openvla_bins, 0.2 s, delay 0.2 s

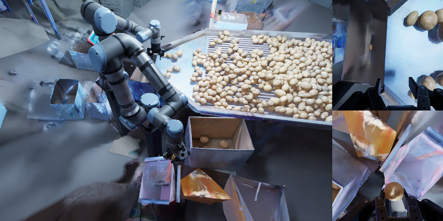R 39 258 1176, 0 59 81, -86 41 -30, 37. L -80 -427 1716, 0 59 81, 100 4 -3, 61. Camera 1203, 0 -59 -80

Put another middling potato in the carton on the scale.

118 148 141 128 130 130 1 151 139 122 128 146 152 175
